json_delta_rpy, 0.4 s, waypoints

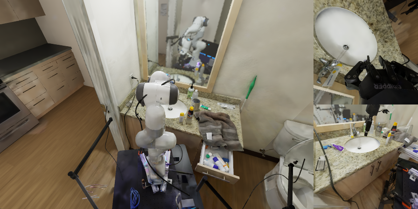R 515 -93 142, 19 12 -97, -44 90 3, 40. Camera -487 50 1028, 73 -8 -67, -11 -99 0

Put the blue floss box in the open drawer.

{"arm": {"position": {"x": 159.1, "y": 71.8, "z": -24.2}, "rotation": {"roll": 1.1, "pitch": -2.7, "yaw": 15.1}}}
